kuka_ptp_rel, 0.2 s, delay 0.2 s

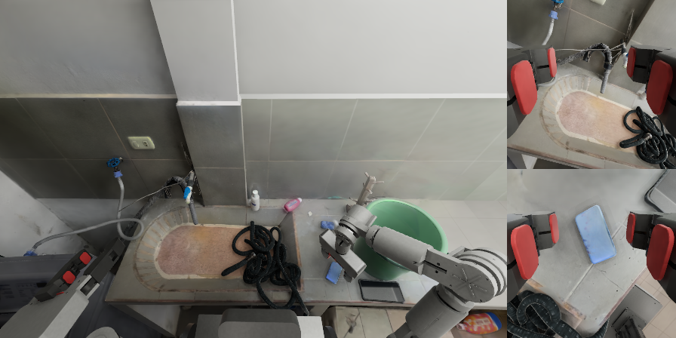R joints -107 -77 -60 109 -41 65 99, 368 -361 68, 18 -24 -95, -81 -58 0, 106. L joints 15 -70 -82 -107 -158 77 -20, 255 507 432, 93 2 -36, 13 -95 29, 106. Camera -46 2 1109, 70 3 -71, 2 -100 -2

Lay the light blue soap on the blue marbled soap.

R: PTP_REL {A1 -0.71, A2 4.04, A3 0.41, A4 -0.17, A5 -0.46, A6 1.69, A7 -5.55}
R: GRIP(106.0)
